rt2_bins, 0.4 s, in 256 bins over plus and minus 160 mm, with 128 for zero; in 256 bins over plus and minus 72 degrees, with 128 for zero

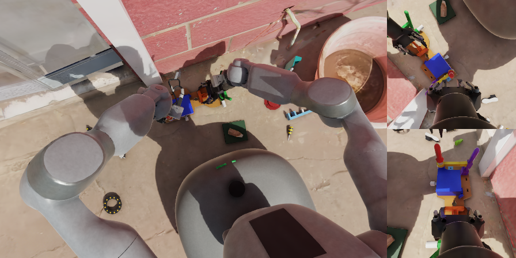R 507 2 29, 1 50 -86, 100 -2 1, 60. L 459 172 162, 1 1 -100, -80 61 0, 31. Camera 312 99 1142, 5 -2 -100, -32 -95 0

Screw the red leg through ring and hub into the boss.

0 128 128 128 128 128 128 205 128 128 128 128 128 203 171
